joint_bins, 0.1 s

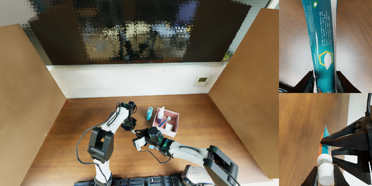R joints 47 79 33 19 -4 -75, 266 49 156, 56 70 -45, 49 16 86, 17. L joints -24 108 90 -75 9 -70, 303 93 132, -12 -12 -98, 75 -67 -1, 25. Camera -64 55 897, 70 -4 -71, -5 -100 1

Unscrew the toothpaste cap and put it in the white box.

130 119 124 122 135 136 7 128 128 128 128 128 128 37
